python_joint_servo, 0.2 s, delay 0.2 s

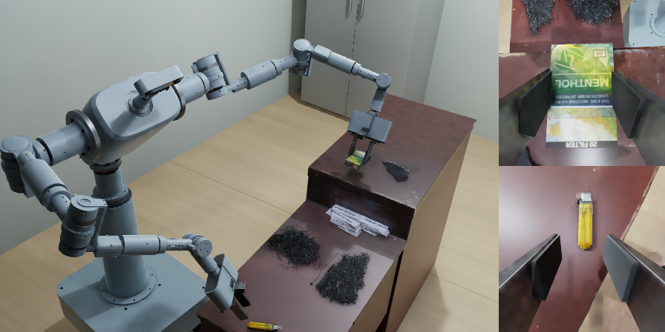R joints 39 82 -21 -76 64 45 50, 744 -60 72, 42 28 -86, 57 -82 0, 45. L joints -76 20 49 -62 -139 84 104, 656 684 237, 5 -51 -86, -100 -9 0, 55. Base. Camera 1505 -867 1374, -56 61 -56, 74 67 0
right.servo_j([0.686, 1.439, -0.368, -1.329, 1.116, 0.778, 0.868])
right.gripper.move(0.045)
left.servo_j([-1.330, 0.357, 0.850, -1.077, -2.428, 1.465, 1.821])
left.gripper.move(0.055)
base.move(0.000, 0.000, 0.000)

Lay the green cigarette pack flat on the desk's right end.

left.servo_j([-1.329, 0.376, 0.853, -1.084, -2.418, 1.442, 1.782])
left.gripper.move(0.054)
